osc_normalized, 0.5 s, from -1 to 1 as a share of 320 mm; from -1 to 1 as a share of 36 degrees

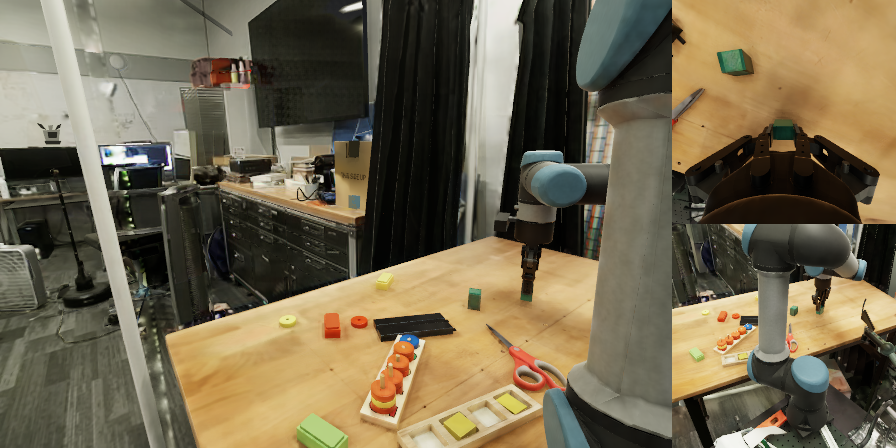R 363 -350 52, 0 0 -100, 30 -95 0, 30. Camera 105 467 393, 73 -64 -24, -66 -75 -3

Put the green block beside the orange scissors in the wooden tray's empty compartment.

[0.002, 0.001, 0.077, 0.000, 0.000, 0.000, 1.00]
